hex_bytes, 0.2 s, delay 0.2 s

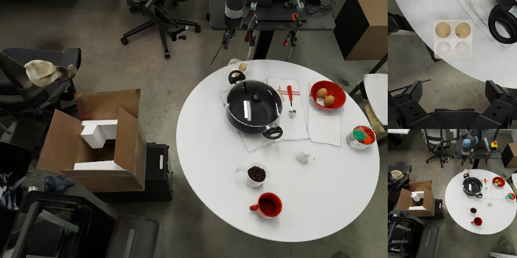R 167 908 939, 0 100 0, -42 0 -91, 85. Camera 1106, 0 88 47, 100 0 0

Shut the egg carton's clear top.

done
